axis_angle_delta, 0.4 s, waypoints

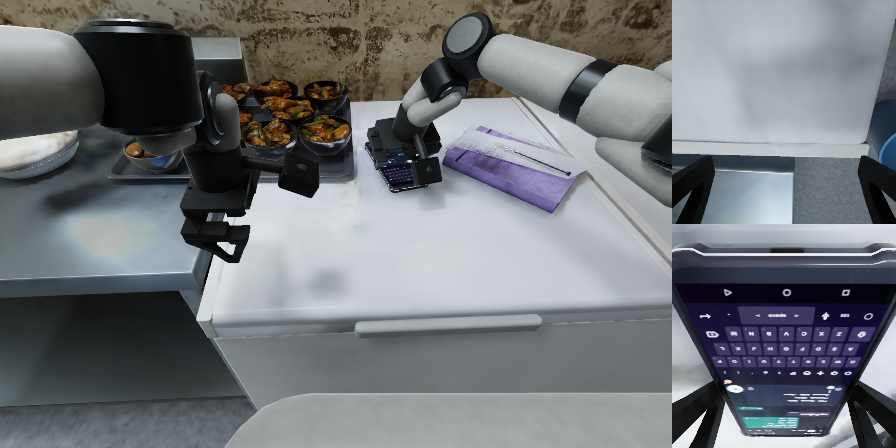R 615 -53 14, 33 10 -94, -27 96 0, 76. L 365 193 85, 5 2 -100, -100 -3 -5, 89. Base. Camera 66 59 401, 70 1 -72, 0 -100 -1

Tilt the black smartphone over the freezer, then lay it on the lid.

right position: -0.5 0.4 0.9; rotation: 0.53 0.80 0.28 1.2; gripper: 6.0
left position: 0.0 0.0 0.0
base: 0.0 0.0 0.0
